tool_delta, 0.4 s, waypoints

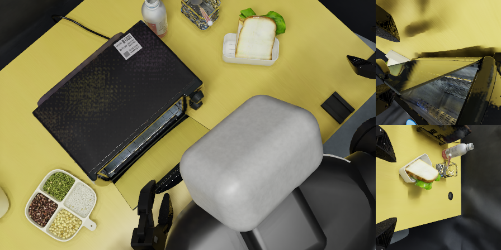R 401 943 385, -62 58 53, 67 4 74, 92. L -69 1051 45, 12 40 91, -40 -82 42, 69. Camera 1173, 0 98 19, 100 0 0

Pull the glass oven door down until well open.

L509481486501500500499
